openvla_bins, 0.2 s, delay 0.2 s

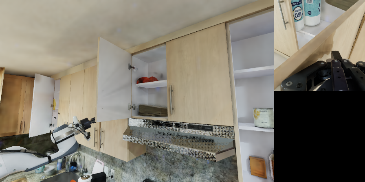R -238 181 938, 85 -35 39, -38 11 92, 0. Camera 1062, 0 -99 12

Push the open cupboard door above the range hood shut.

146 126 119 127 129 131 0
